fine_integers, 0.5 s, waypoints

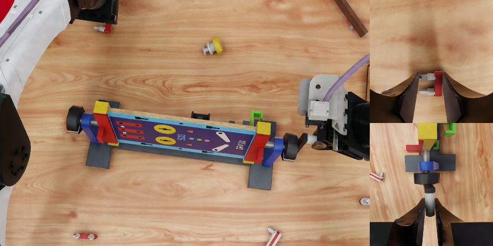R 272 -202 151, 5 64 -77, 99 -14 -5, 13. L 562 168 19, 49 -7 -87, -15 -99 0, 34. Camera 148 -1 755, 24 0 -97, 0 -100 0
27205,-20152,15068,-19577,-16704,-6600,1331,56248,16766,1926,29914,-2245,7999,3397

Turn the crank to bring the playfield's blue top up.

30504,-20582,12281,-19373,-17222,-7246,668,56243,16767,1898,29904,-2221,8019,0
